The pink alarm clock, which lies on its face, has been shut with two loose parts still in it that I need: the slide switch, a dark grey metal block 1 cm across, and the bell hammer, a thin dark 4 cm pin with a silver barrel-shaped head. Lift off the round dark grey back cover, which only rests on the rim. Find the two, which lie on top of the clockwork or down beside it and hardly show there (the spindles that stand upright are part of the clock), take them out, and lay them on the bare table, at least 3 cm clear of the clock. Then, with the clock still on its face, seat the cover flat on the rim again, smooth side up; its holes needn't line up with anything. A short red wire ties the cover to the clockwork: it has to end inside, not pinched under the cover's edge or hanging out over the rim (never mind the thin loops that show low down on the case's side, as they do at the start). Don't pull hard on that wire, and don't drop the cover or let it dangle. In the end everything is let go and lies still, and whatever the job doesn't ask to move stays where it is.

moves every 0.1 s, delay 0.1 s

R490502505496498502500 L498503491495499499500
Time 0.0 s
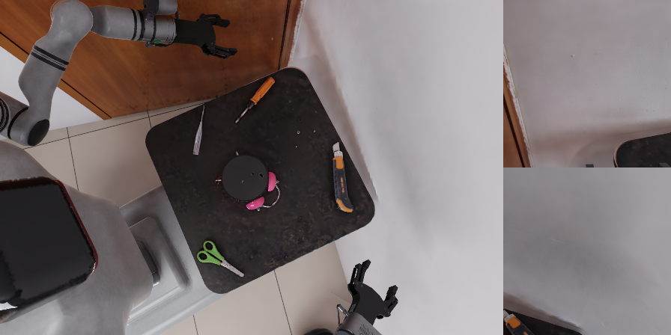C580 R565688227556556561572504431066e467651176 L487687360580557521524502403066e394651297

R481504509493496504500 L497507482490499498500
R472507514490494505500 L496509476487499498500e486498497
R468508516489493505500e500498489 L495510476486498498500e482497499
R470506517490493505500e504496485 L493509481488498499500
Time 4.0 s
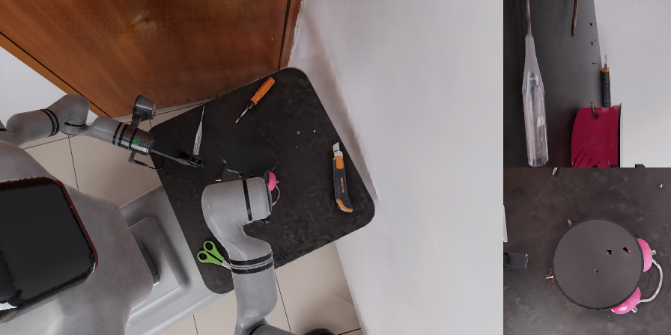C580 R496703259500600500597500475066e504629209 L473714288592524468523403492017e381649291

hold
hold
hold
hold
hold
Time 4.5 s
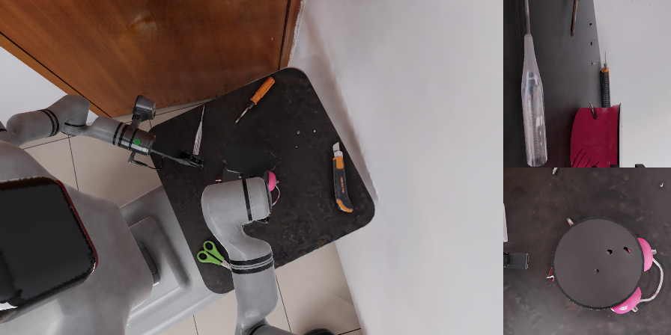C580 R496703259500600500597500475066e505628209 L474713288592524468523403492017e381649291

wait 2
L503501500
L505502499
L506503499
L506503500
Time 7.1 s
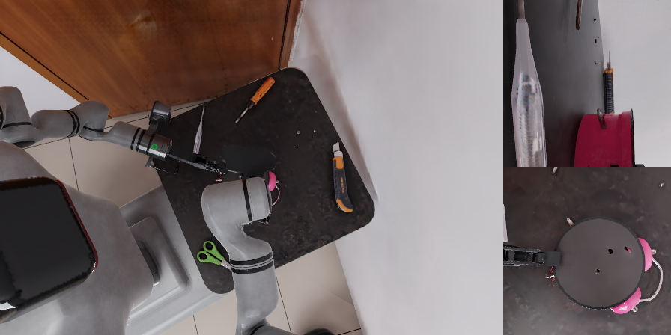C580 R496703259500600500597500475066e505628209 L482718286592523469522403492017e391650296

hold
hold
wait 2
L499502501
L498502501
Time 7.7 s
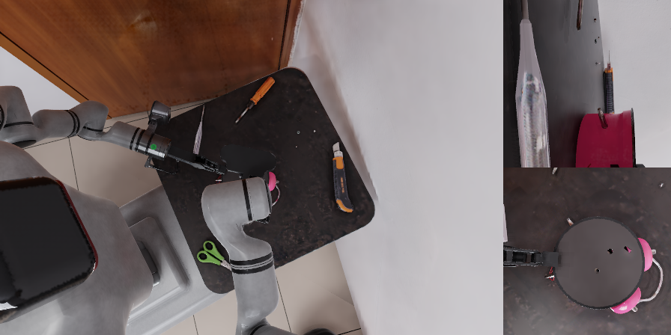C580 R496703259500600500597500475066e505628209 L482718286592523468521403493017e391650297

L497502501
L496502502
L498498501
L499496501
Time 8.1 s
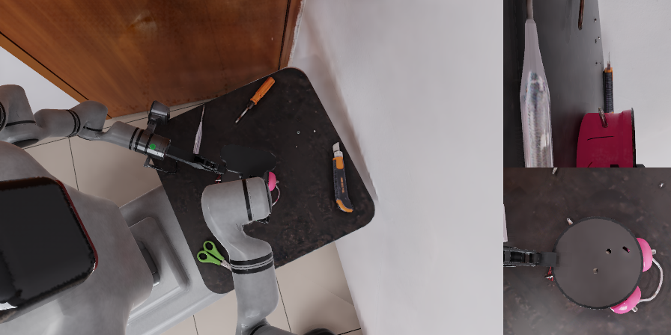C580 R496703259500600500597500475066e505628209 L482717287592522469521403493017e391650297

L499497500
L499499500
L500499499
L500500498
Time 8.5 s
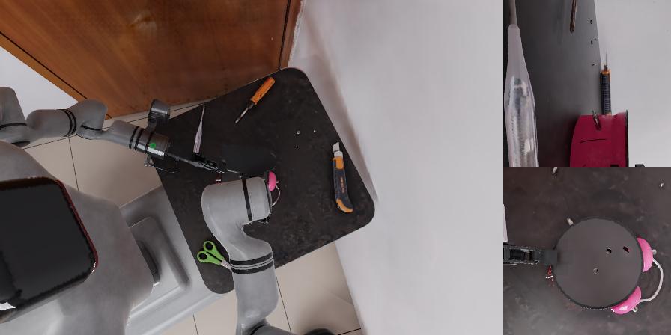C580 R496703259500600500597500475066e505628209 L482716287592523469522403493017e388650296

L501501498
L501501498e499499506
L501500498500500500483e499499507
L501500502500500500483
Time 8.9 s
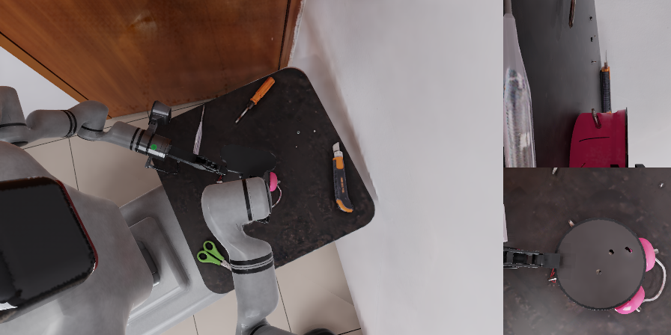C580 R496703259500600500597500475066e505628209 L483716286592523468522403493008e388650297

L500501502500500500492
hold
hold
hold
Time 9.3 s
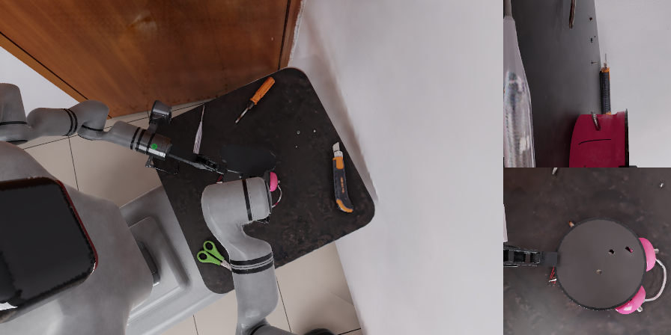C580 R496703259500600500597500475066e505628209 L483716286592522468521403493002e388649298

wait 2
L500496501
L500491501
L497483499
L495477497
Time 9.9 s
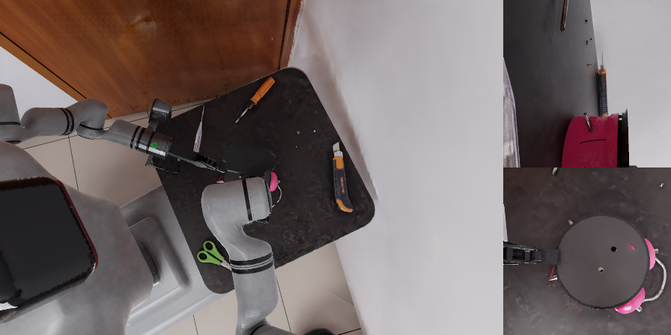C580 R496703259500600500597500475066e505628209 L484712286592522469521403493002e383648296

L484485489
L473496480
L475501480
L477499480
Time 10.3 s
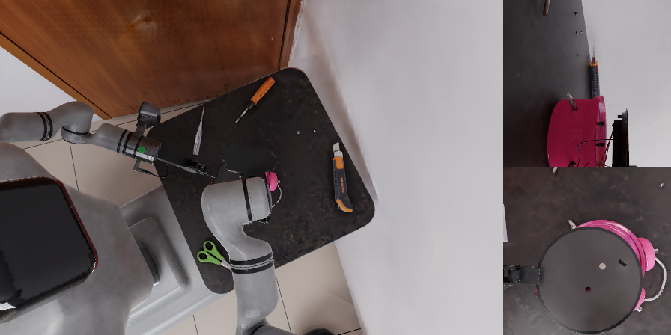C580 R496703259500600500597500475066e505628209 L476708281592523469522403493002e373645292

L476499478
L475499476
L485498485e490494495
L488498488e492495498
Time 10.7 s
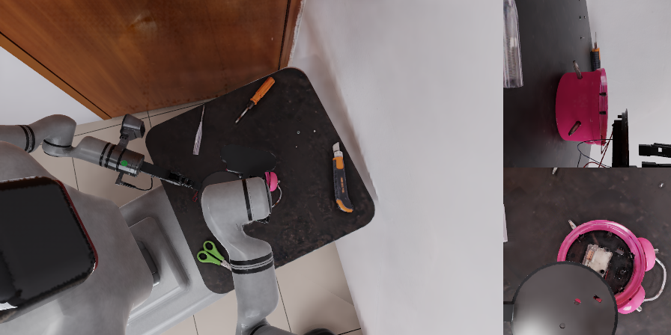C580 R496703259500600500597500475066e505628209 L468708273592523468522403493002e368643287

L488499491
L487499489
L490499489
L492499490
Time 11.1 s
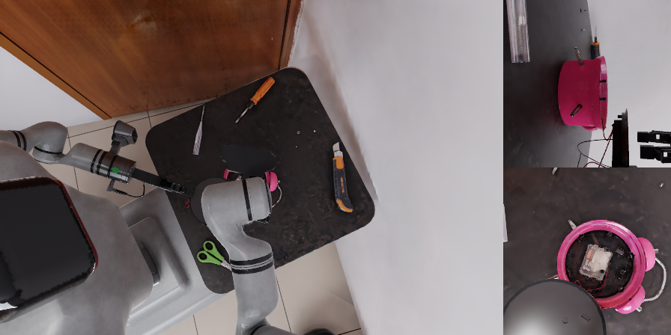C580 R496703259500600500597500475066e505628209 L463708270592523469522403493002e366641285

L493499492
L494498493
L495499493
L495499492
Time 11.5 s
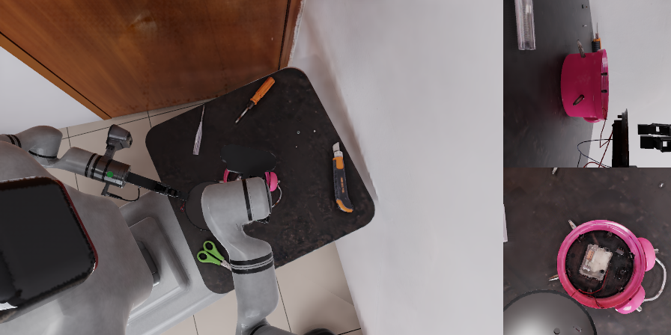C580 R496703259500600500597500475066e505628209 L461708268592523469522403493002e365641284

L495498493
L497498494e497498503
L499498496e498499505
hold
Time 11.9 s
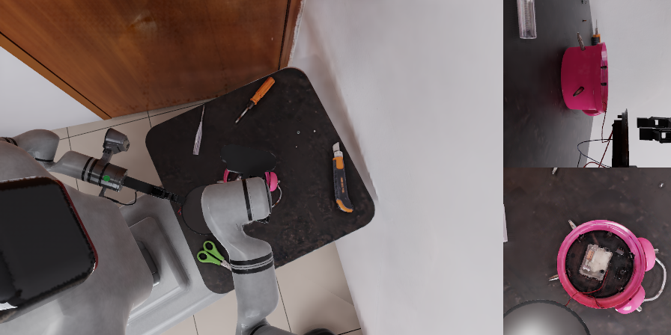C580 R496703259500600500597500475066e505628209 L460708266592523469522403493002e364640283

hold
L501498499
L501498499
hold
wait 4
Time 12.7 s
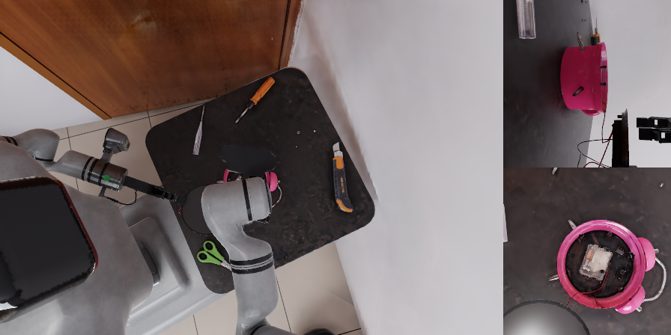C580 R496703259500600500597500475066e504629208 L460708266592523468522403493002e364640284

R500500500501524500460
R500500500501548500460
R494507510501535501466
R487513521501516501485
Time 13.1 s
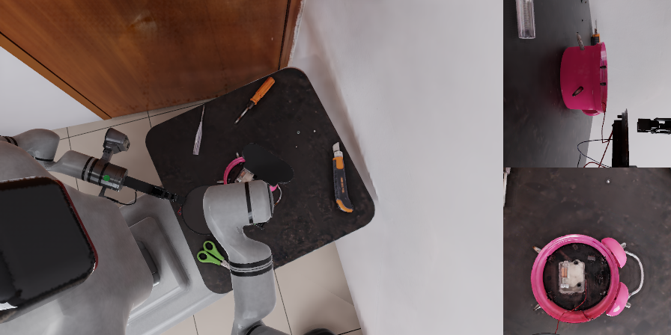C580 R497703260501600500576499435026e502630210 L460708266592523468522403493002e364640284

R484515529502512501495e491497520
R484514529502512501500e493494520
R487512525502510500500
R490507515501505500500
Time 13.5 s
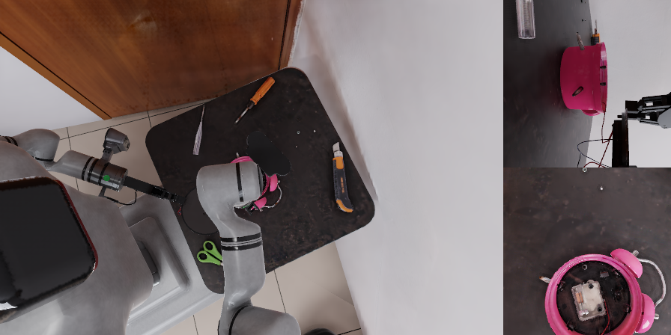C580 R493708269501600502564501423021e499630215 L460708266592523468522403493002e364640284

R491506512501503501500
R492507512501505501500e501492509
R492507513501505500500e502490510
R496504510501504500500
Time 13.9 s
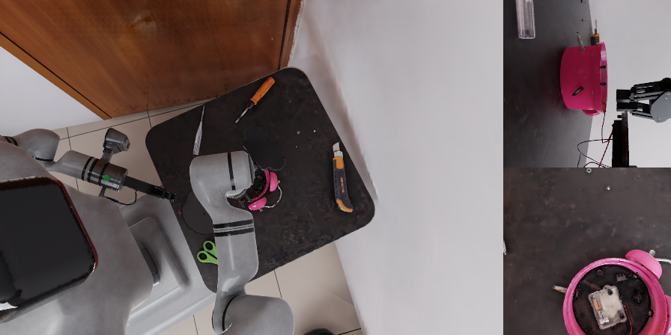C580 R489712275500600504558503419021e497629219 L460708266592523468522403493002e364640284

R499503508501503500500
R495504507500503500500
R494503508501503500500e501492508
R493503508e503490508
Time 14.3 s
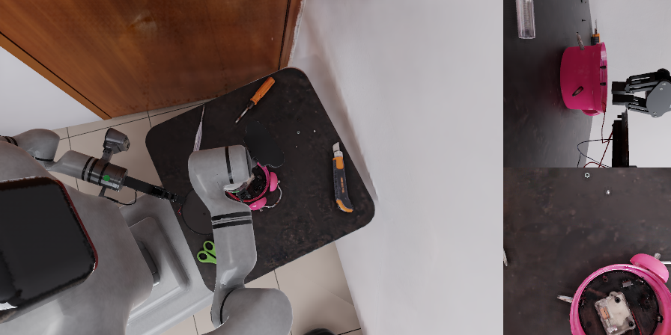C580 R488713277501600504553503416021e497627222 L460708266592523468522403493002e364640284

R498502507500502500500
R500502504
R497501502
R496500501e502497501
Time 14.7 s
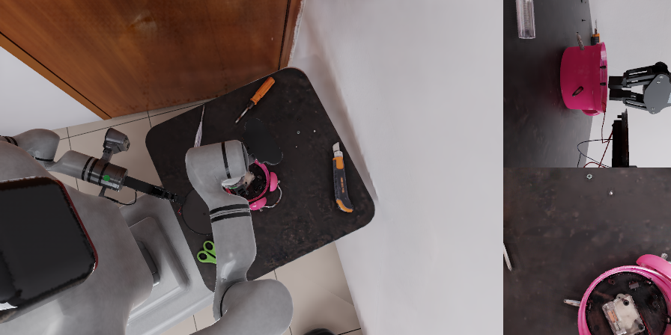C580 R489714279502600504552503414021e497625224 L460708266592523468522403493002e364640284

R497500501
hold
hold
hold
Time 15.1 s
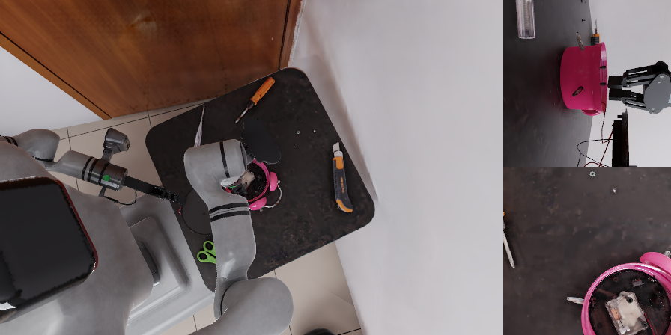C580 R488714279501600504552503415021e498624224 L460708266592523468522403493002e364640284

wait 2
R500503501
R500506502
R499506501
R497506502
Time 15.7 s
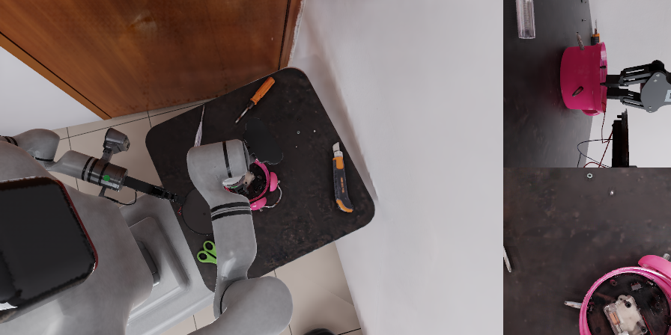C580 R489715279501600504551503414021e497624225 L460708266592523468522403493002e364640284

R498507502e502494503
R497506502e504492504
R500504503
R503505502
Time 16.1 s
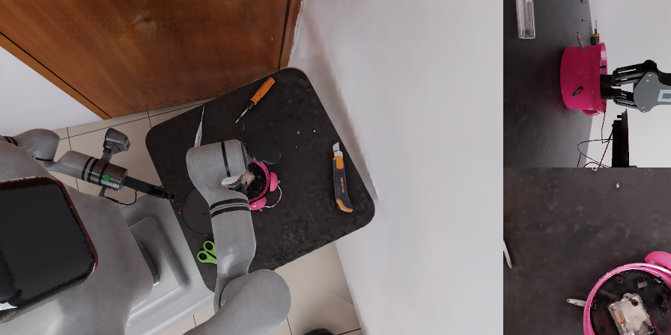C580 R489718280501600504552503414021e497623226 L460708266592523468522403493002e364640284

R501506501
R498506501
R497507501e500496503
R497506501e502494503
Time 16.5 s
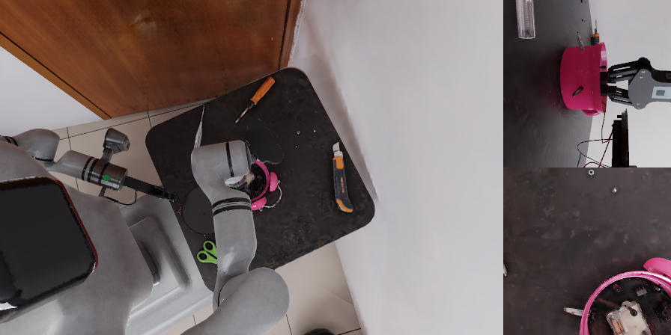C580 R490720280501600504552503414021e497623226 L460708266592523468522403493002e364640284

R499503502
R502502501
R500503500
R499504500
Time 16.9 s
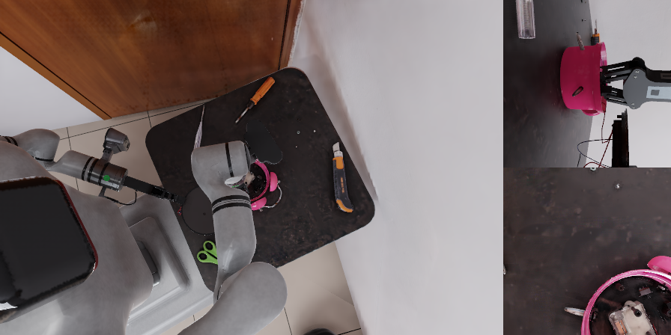C580 R490721281501600504552503414021e497621227 L460708266592523468522403493002e364640284

R498504500
R496505499e502495502
R496505499e502494503
R500500500500500500500
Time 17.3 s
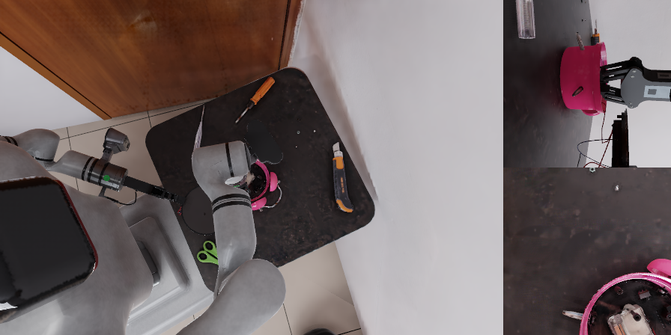C580 R490722281502600504552503415020e497621228 L460708266592523468522403493002e364640284

R500500500
hold
R497499501
R497501501501500500480
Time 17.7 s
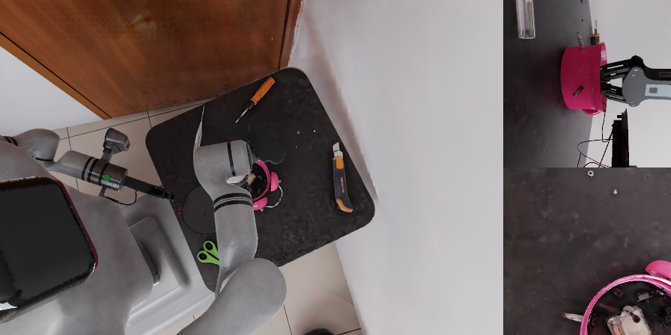C580 R491722281502600504552502414020e497620228 L460708266592523468522403493002e364640284

R497502501501500500480
R499502499500500500489
R500501499500500500490
R500501499500500500490
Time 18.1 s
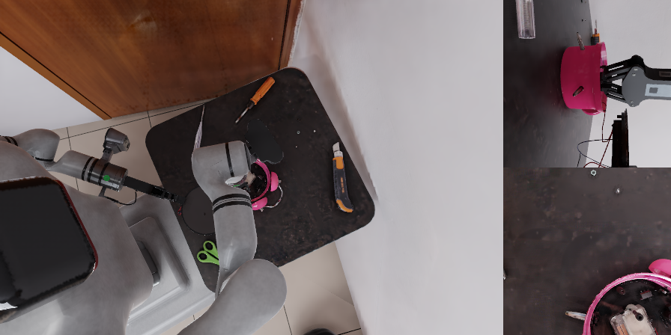C580 R491722281502600505552503415010e497620228 L460708266592523468522403493002e364640284

R499501499500500500490
hold
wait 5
R499492499
R498482500
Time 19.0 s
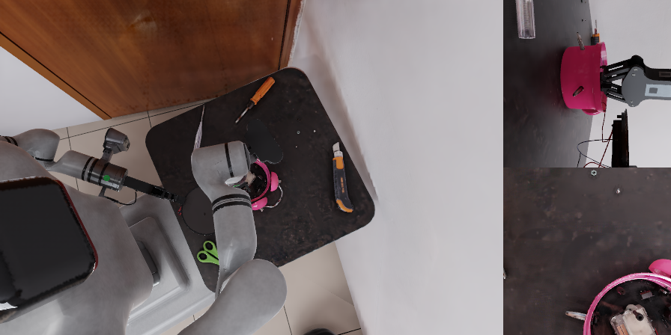C580 R490721281502600505552503415010e498619227 L460708266592523468522403493002e364640284

R509476498500497500490
R519475495500494499490
R531485489500491498490
R534495487501489498490
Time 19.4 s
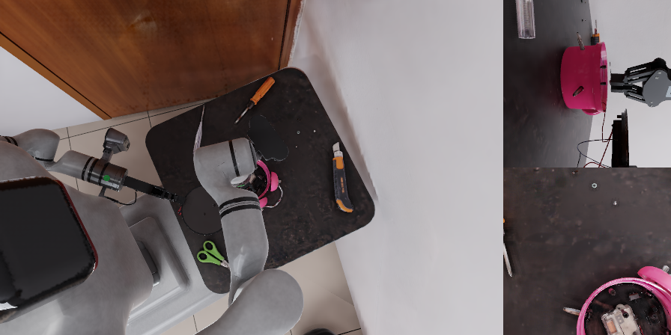C580 R495713279503600505560503420010e504616224 L460708266592523468522403493002e364640284

R537500485501490498490
R524500490501494499490
R524500490500494499490
R528500488501489499490
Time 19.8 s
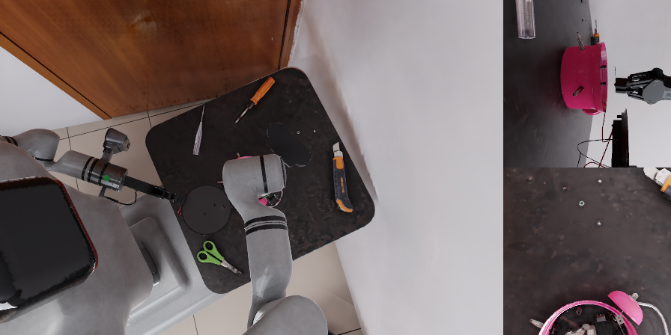C580 R506713275504600507571502429010e509614218 L460708266592523468522403493002e364640284

R537500484501489499490
R525500489500494499490
R524499490500495499490
R527499489501490499490
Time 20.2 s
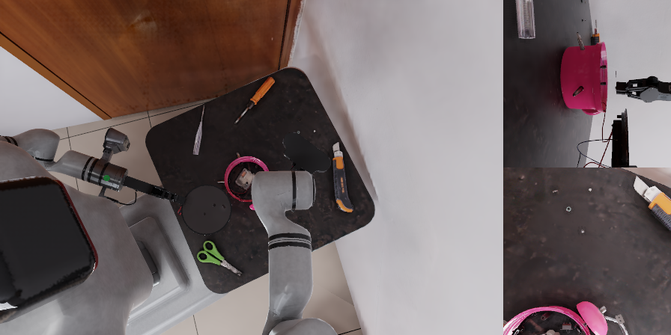C580 R517713270504600508580502440010e513613213 L460708266592523468522403493002e364640284

R537499485501490498490
R524499491501494499490
R522504492501493499490
R526509490501488499490
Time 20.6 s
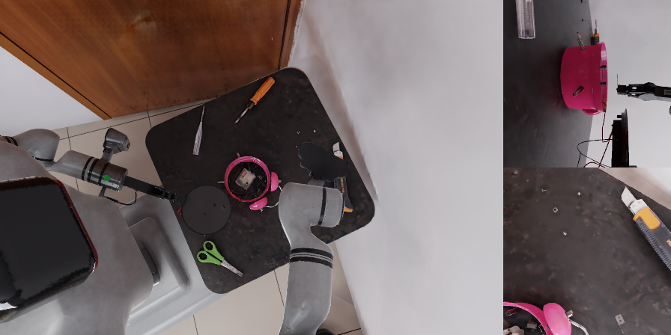C580 R528713266505599510588500453010e515613209 L460708266592523468522403493002e364640284

R528509487501490499490
R515516494501491499490
R505523499501492499490
R497525500500492500490
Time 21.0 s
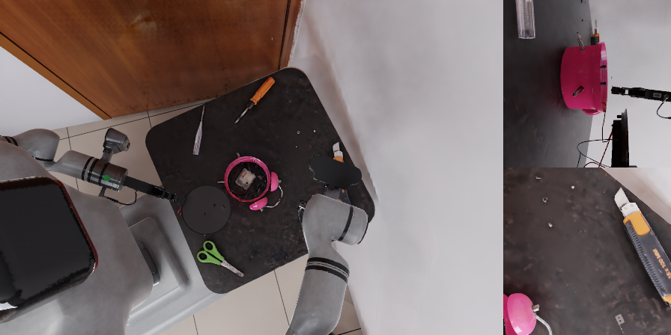C580 R537718262506599511593498465010e514615207 L460708266592523468522403493002e364640284

R496521500500493501490
R496512501501496501490
R495510503501498501490
R496511503501497500490
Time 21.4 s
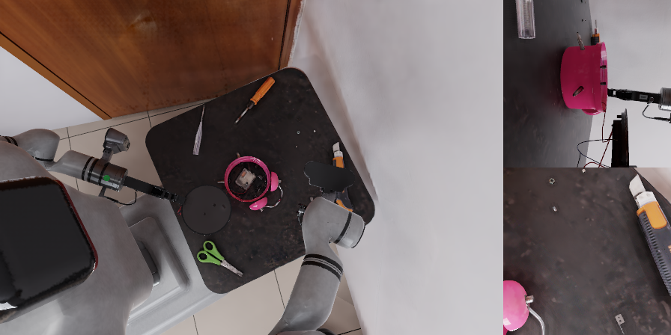C580 R538725261505599512596498473010e511619210 L460708266592523468522403493002e364640284

R495511502
R495509502500497500490
R497507500
R496507502
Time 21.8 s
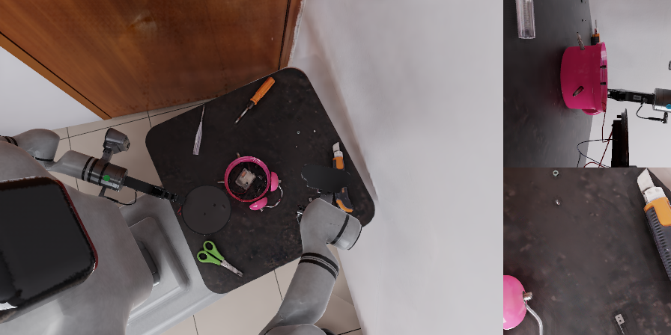C580 R538728261506599512597497475010e510620211 L460708266592523468522403493002e364640284

R495507504
R495506504
R495502505501499501514
R496499504501499501512
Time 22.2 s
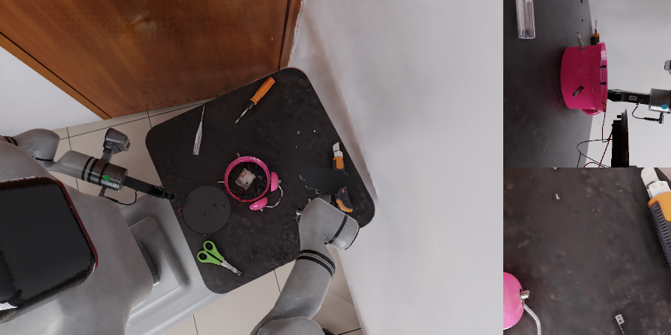C580 R537730261506599512597497476011e508621212 L460708266592523468522403493002e364640284

R497499503501500501509
R498499502
hold
hold
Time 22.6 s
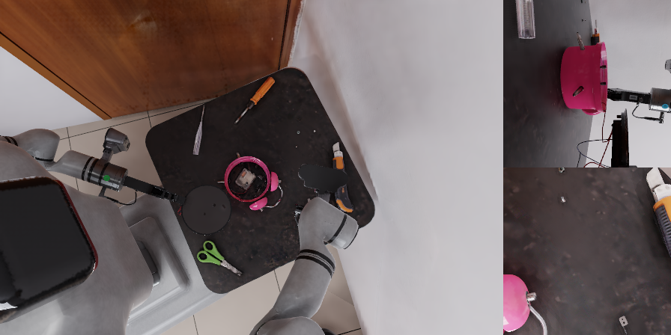C580 R536730262505599513597498476021e509621212 L460708266592523468522403493002e364640284

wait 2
R500492500499496499500
R500485500499492499500
R502481499499486498500
R504480498499482498500
R503480498498481498500
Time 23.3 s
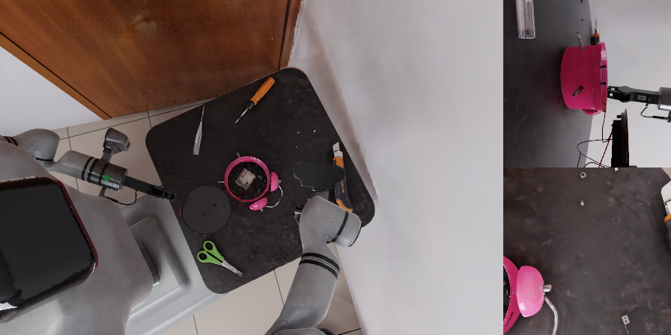C580 R536723262504599512600497495021e512618209 L460708266592523468522403493002e364640284

R503480499499482498500
R500481503499482498500
R499483502499482498500
R495486505499481498500
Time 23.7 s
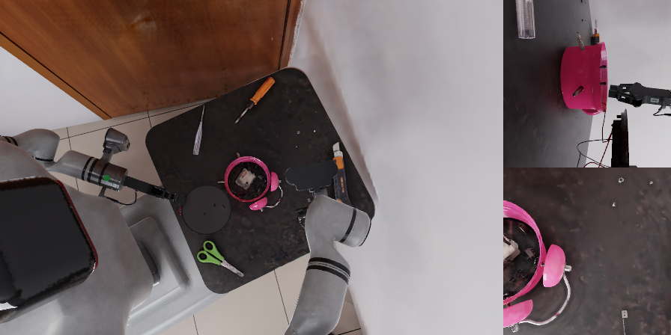C580 R536717262503599512598495518021e514614207 L460708266592523468522403493002e364640284

R494489505499481498500
R491492507499481498500
R490494508499481498500
R487497509498481498500
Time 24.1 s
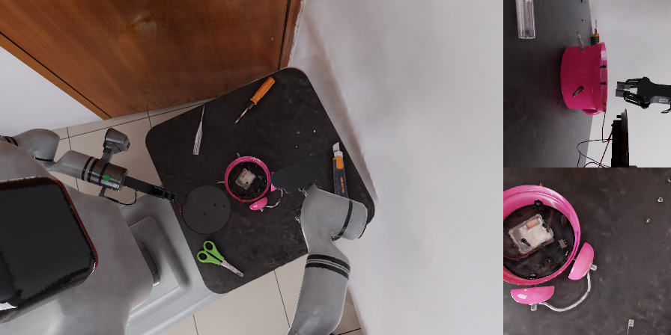C580 R532713265503599511588492547021e515611209 L460708266592523468522403493002e364640284

R484499511498481498500
R480501513499481498500
R480502513499481499500
R480502513499480499500
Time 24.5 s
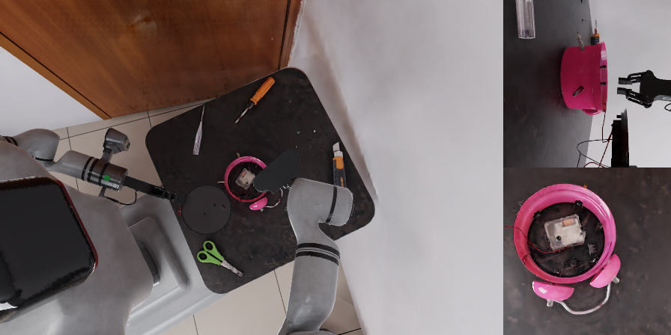C580 R528712268503599510575491566021e514611212 L460708266592523468522403493002e364640284

R480502513498480499500
R479503513498480498500e490506513
R479503513499481498500e490506513
R479503513499480499500
